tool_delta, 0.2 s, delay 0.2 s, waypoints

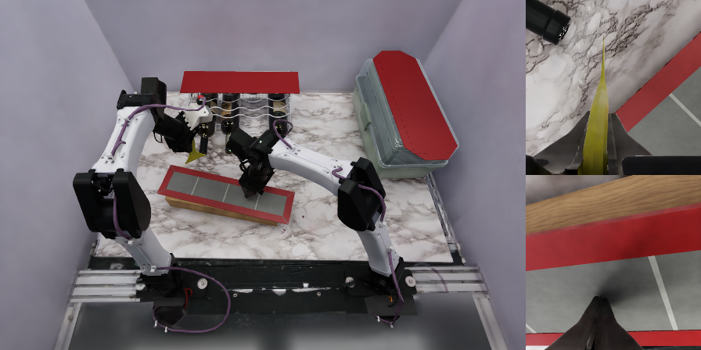R -42 770 366, -12 99 10, 84 15 -52, 0. L -227 688 488, 46 85 27, 50 0 -86, 7. Camera 852, 0 87 49, 100 0 0

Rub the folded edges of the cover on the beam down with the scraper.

R497514509492499499500 L489493527500499498493
